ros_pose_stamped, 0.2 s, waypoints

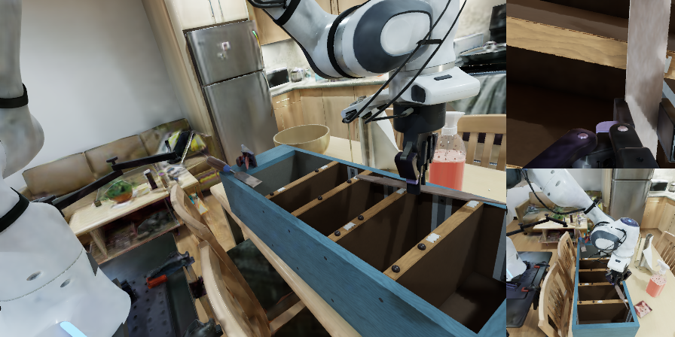R 605 -226 199, -1 1 -100, 99 14 -1, 21. Camera 164 -440 483, 42 82 -39, 81 -53 -24
pose: {position: {x: 0.6049, y: -0.2256, z: 0.1988}, orientation: {x: -0.656, y: -0.754, z: 0.003, w: 0.007}}
gripper: {position: 0.0214}

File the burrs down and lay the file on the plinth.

pose: {position: {x: 0.6141, y: -0.2315, z: 0.1810}, orientation: {x: -0.645, y: -0.764, z: 0.001, w: 0.003}}
gripper: {position: 0.0000}
